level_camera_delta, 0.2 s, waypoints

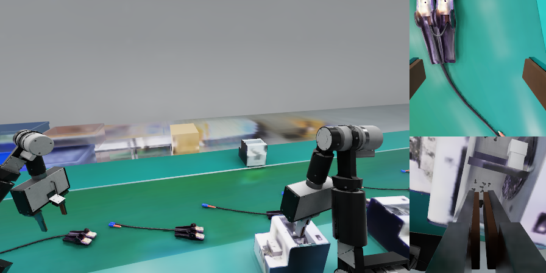R 264 447 435, -3 100 9, 94 0 35, 3. L -524 480 533, 0 100 0, -17 0 -99, 70. Base. Camera 626, -1 34 94, 100 2 0

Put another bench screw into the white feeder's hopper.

R507507501499503500497 L500500500500500500499 B500500500
